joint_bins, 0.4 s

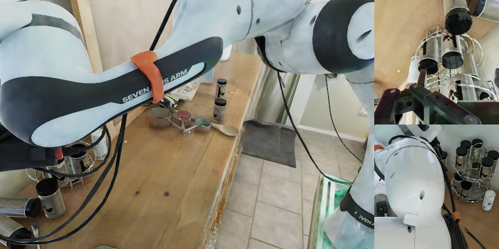R joints 21 45 29 -62 -52 98 101, 672 369 178, 32 -38 -87, 74 67 -2, 87. Camera 223 605 520, 38 -76 -53, -88 -47 6

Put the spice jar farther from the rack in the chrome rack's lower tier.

129 128 127 128 129 128 128 255
